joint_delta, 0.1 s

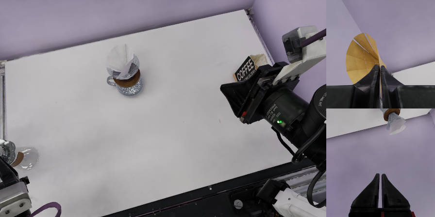R joints 32 64 92 -51 16 27, 273 -169 410, 90 24 -36, -12 94 32, 3. L joints -9 30 25 30 -10 35, 274 311 368, 91 4 41, 24 -85 -47, 1. Camera 138 -3 781, 31 -8 -95, -25 -97 0

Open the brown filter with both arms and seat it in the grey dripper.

R538509495527550560499 L428551495580488604499
